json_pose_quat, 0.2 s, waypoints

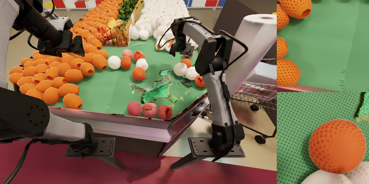R 549 -235 69, 31 -34 -89, -46 -87 17, 93. L 274 318 275, 47 1 -88, 0 -100 -1, 94. Camera -121 36 511, 63 4 -78, 1 -100 -4
{"right": {"position": [0.549, -0.235, 0.069], "rotation": [0.133, 0.947, -0.218, 0.196], "gripper": 0.093}, "left": {"position": [0.274, 0.318, 0.275], "rotation": [0.007, -0.970, 0.000, -0.244], "gripper": 0.094}}

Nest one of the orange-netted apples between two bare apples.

{"right": {"position": [0.546, -0.251, 0.075], "rotation": [0.155, 0.941, -0.226, 0.197], "gripper": 0.094}, "left": {"position": [0.274, 0.318, 0.276]}}
